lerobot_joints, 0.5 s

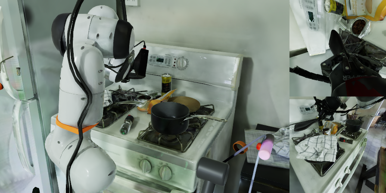R joints -21 9 43 -126 16 181 -106, 673 236 185, 67 33 -67, -66 -16 -74, 7. Camera -484 -442 656, 82 41 -40, 44 -90 -1
{"j1.pos": -21.5, "j2.pos": 8.6, "j3.pos": 43.1, "j4.pos": -126.0, "j5.pos": 16.0, "j6.pos": 181.2, "j7.pos": -106.5, "grip.pos": 8}

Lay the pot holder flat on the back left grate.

{"j1.pos": -22.4, "j2.pos": 23.3, "j3.pos": 46.3, "j4.pos": -120.7, "j5.pos": 14.1, "j6.pos": 187.4, "j7.pos": -114.8, "grip.pos": 0}
